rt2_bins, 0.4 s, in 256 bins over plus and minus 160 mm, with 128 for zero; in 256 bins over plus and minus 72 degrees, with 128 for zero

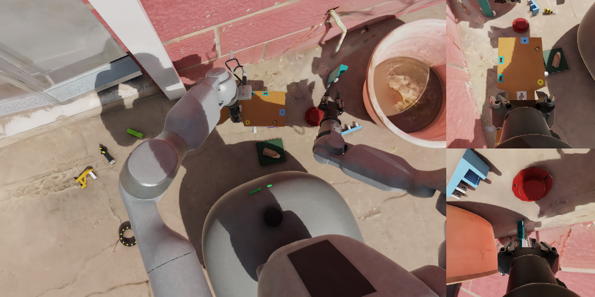R 451 -399 94, 69 -52 -50, 59 81 -2, 28. L 493 -29 113, -8 -25 -97, -95 33 0, 86. Camera 312 99 1142, 5 -2 -100, -32 -95 0

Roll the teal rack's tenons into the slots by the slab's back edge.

0 146 113 114 128 128 128 183 129 132 141 128 128 128 28
